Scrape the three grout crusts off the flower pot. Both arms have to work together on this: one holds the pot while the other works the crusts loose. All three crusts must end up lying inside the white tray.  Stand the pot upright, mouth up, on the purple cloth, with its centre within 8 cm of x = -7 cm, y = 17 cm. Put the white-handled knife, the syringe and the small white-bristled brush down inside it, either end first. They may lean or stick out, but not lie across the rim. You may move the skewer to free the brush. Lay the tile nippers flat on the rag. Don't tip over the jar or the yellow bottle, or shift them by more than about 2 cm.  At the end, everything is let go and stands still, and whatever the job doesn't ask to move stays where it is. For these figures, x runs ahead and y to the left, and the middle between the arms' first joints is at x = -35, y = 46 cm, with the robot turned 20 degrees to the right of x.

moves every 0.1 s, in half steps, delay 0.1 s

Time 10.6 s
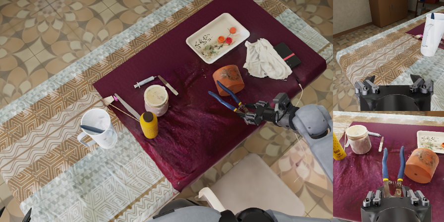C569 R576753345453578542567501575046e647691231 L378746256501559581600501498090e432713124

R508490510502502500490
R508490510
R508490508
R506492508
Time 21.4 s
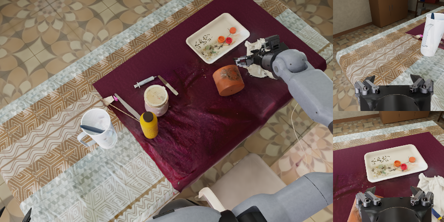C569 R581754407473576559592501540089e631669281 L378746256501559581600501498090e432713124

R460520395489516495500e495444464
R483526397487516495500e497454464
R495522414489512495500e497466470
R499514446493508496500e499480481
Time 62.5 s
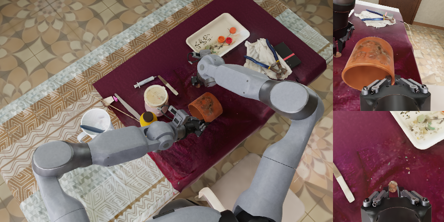C569 R540790391495597525599501516021e592666314 L551777342568562539563478425008e419697281

R500500500500500500494
R500500500500500500494
R500494500500500500494
R500488500500500500504
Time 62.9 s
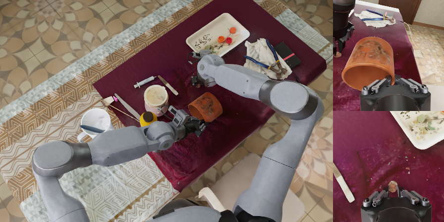C569 R540790391495597524599501516021e592666314 L551777342568562539563478425008e419697281

R500450502
R500418502
R496436507
R497476503
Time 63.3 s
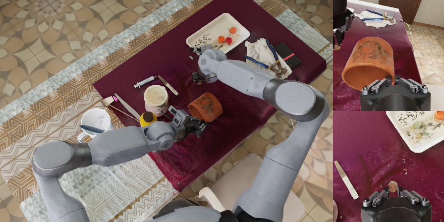C569 R540780391495597524599501515021e594662312 L551777342568562539563478425008e419697281

hold
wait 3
R498498508502500500500e500502500
R494496533507498504500e497508505
R487492569513496507500e489518512
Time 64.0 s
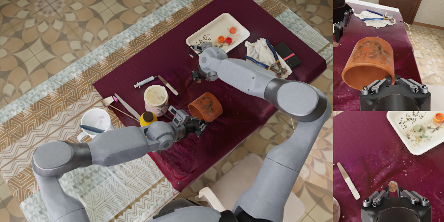C569 R540778392495597526599501516021e594662311 L551777342568562539563478425008e419697281

R484488597516494508500e482528520
R483484617520492509500e477536525
R486484630524492510500e475544527
R493486634524490510500e472552528
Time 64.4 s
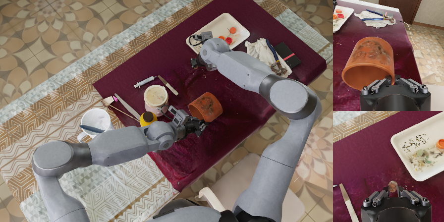C569 R536776412487592537597505522021e590668315 L551777342568562539563478425008e419697281

R502488630523490508500e470558528
R515492619521490507500e471564526
R525500605517488504500e472568522
R540510588514490501500e470570519
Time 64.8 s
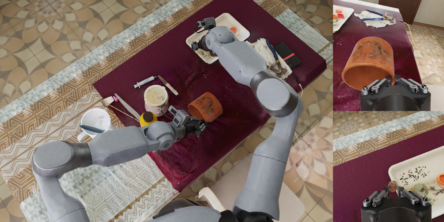C569 R537774436478585549594506532021e585679320 L551777342568562539563478425008e419697281

R548520570510492501500e471568515
R557528552507494498500e477566511
R562534534503496497500e480562507
R557534519501498496500e483556504
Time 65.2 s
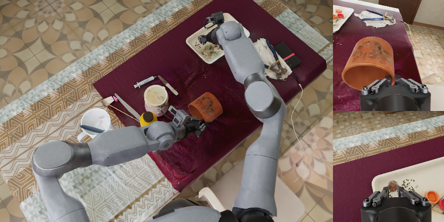C569 R546779448475582552592503540021e579692323 L551777342568562539563478425008e419697281

R553534509499498496500e487546503
R538526503e487536501
R526518502e492522500
R512506501e498508500
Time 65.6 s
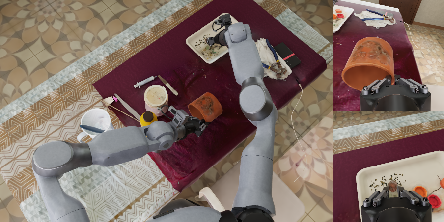C569 R555785450476583551591501541021e577700324 L551777342568562539563478425008e419697281

hold
hold
hold
hold
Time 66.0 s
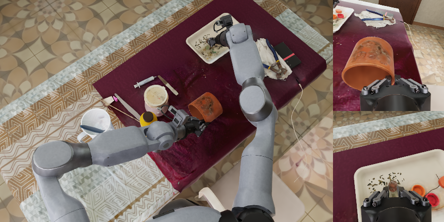C569 R556785450476583551591501541021e577701324 L551777342568562539563478425008e419697281

R500498502500500500514 L492506498512504509493
R500500500500500500514 L484514496525508517493
R498502500500500500511 L480516497530510520493
L478516498530508520493
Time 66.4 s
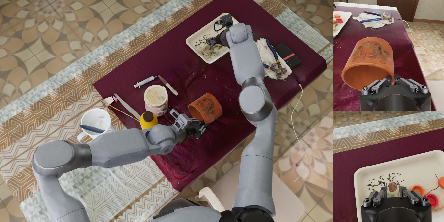C569 R556785450476583551591501541032e577701324 L550778341565562543561491421008e420696281

L477516500531508518493
L480514499529508518493e498504500
L485510500517504513493e495512497
R500494498 L492504500509502504493
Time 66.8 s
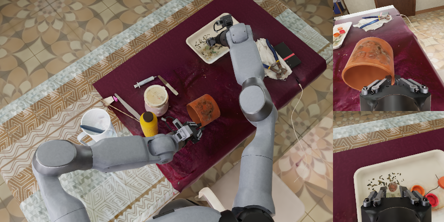C569 R556785450476583551591501541033e577700323 L546781340560561552555515418008e421694282

R501488494 L491504502507502504493
R503482495e511470499 L491504504507502504493
R500484494e504470499 L493504504507500504493
R508490494 L491504504507500506493e497510497
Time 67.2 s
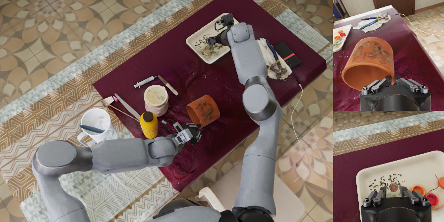C569 R556783449475582551591502541033e579697323 L545782340560560554553520418008e420695282

R506492493 L493504504507502506493e495512497
R505490495 L493502504
R503490497 L493502504504500501493
R503492497 L491502504505500503493
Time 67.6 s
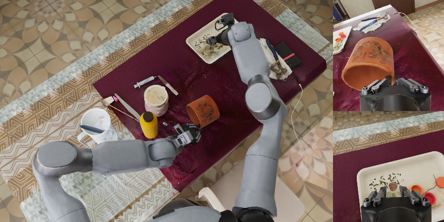C569 R556781448476582551591502541033e581694323 L545783340559559555551525418008e420697281

R505492495 L491502504505500503493
R505492495 L493502504
R503496497e494486500 L491504504507500504493
Re489490503 L488506505511502507493e498508500
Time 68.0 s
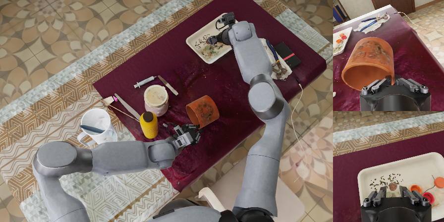C569 R556779448475582551591502541033e582692322 L544783340558559557551528419008e420697281

R504502499 L489506503513504507493e498508500
L489506503511502507493
L489508503511502507493
L491506504509502506493
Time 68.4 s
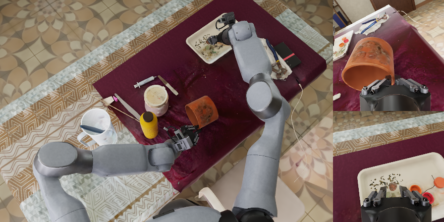C569 R557779448476582551591501541033e581690323 L543784340557557560547537420008e420698281

L493504502
L493504502
L493502502
L493502502
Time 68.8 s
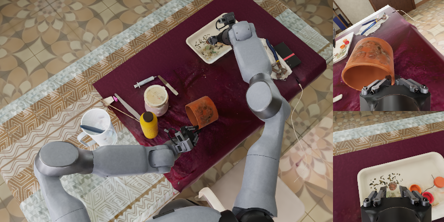C569 R557779447476583551591501541033e581690323 L542784340556556561546540421008e420698282

L495502503
L495502503
L495502503
L497502503
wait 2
R498498500500498498500e498498500
R494492499501494494500e498492500
R485484500504488491500e498484500
R475478500507482487500e500476498
R470472497511476482500e501466496
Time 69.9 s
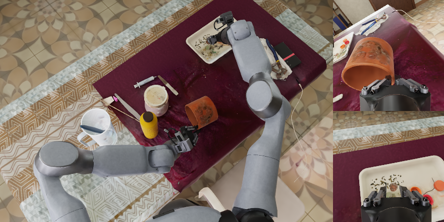C569 R555777448477583551589496546033e581688322 L542784340556556561546541421008e420698282

R461464492513470481500e503458495
R457460489514464477500e504452493
R451456481515460473500e504450491
R442452475516454471500e505442487
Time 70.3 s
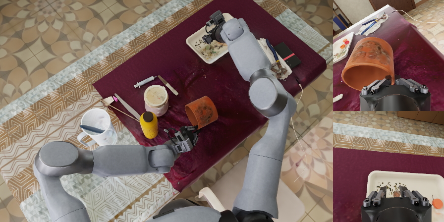C569 R548770446478581555574477563033e582680321 L542784340556556561546541421008e420698282

R435450465518448471500e506438483
R435452455518446469500e507436479
R433454440517442467500e510434476
R432456427517438467500e511432472
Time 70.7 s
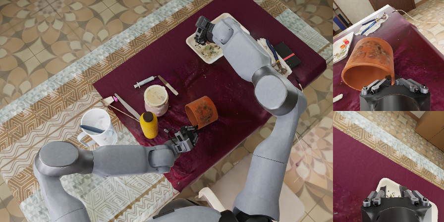C569 R536759440476579557539455580033e583667318 L542784340556556561546541421008e420698282

R435462413514436469500e513432466
R443472399513434466500e514434462
R452480387511432466500e517436459
R460488374509432465500e517438457
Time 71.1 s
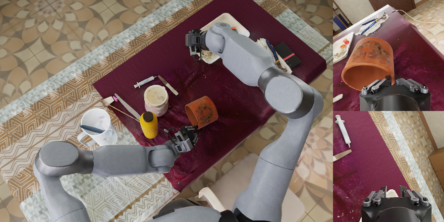C569 R524752423469579552487442580033e585654311 L542784340556556561546541421008e420698282

R474496368507434465500e518440453
R484502360503434464500e517444451
R499508357503436464500e519448449
R511510358503438466500e520452447
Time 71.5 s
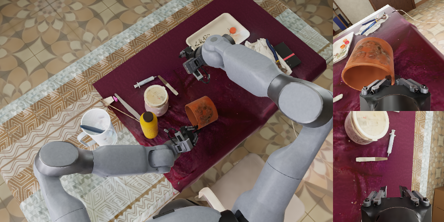C569 R519750397469585541437449558033e589642301 L542784340556556561546541421008e420698282

R521516359498442467500e520456447
R532516366498446467500e519462449
R540516376498448468500e519466451
R543516385497454472500e518470453
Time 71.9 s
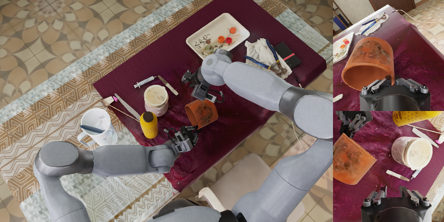C569 R524753371476592530409468526033e592634292 L542784340556556561546541421008e420698282

R546514398496460474500e515476456
R543512412498464477500e514480462
R539508427499470479500e512484468
R532508440498478483500e511488474
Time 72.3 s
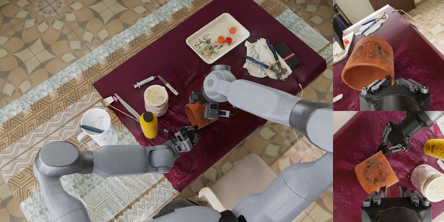C569 R533755353486596524401486499033e595629284 L542784340556556561546541421008e420698282

R523506456499484489500e509492482
R515504475498490493500e505496489
R505502489e503498497
hold
